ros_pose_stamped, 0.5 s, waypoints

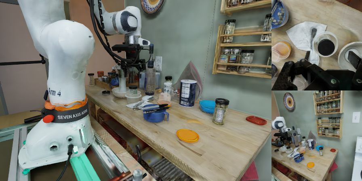R 364 150 156, -1 -1 -100, -35 94 -1, 87. Camera -90 -485 308, 57 77 -28, 80 -60 0
pose: {position: {x: 0.3638, y: 0.1503, z: 0.1557}, orientation: {x: 0.176, y: -0.984, z: 0.004, w: 0.004}}
gripper: {position: 0.0868}

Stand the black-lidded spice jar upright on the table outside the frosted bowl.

pose: {position: {x: 0.3655, y: 0.1523, z: 0.0903}, orientation: {x: 0.169, y: -0.986, z: -0.002, w: -0.002}}
